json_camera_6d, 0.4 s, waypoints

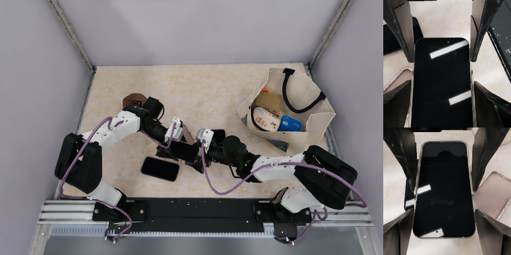R -1 97 898, -91 -17 38, 35 -80 48, 75. L -41 83 902, 83 50 24, -35 81 -46, 75. Camera 955, -4 -49 -87
{"right": {"position": [-0.001, 0.097, 0.898], "rotation": [-0.226, -0.571, -0.789, 0.347, -0.804, 0.482], "gripper": 0.075}, "left": {"position": [-0.041, 0.083, 0.902], "rotation": [0.424, -0.304, -0.853, -0.353, 0.812, -0.464], "gripper": 0.075}}

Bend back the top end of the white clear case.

{"right": {"position": [-0.001, 0.096, 0.896], "rotation": [-0.195, -0.629, -0.752, 0.340, -0.763, 0.550], "gripper": 0.068}, "left": {"position": [-0.040, 0.083, 0.903], "rotation": [0.421, -0.304, -0.854, -0.352, 0.814, -0.463], "gripper": 0.060}}
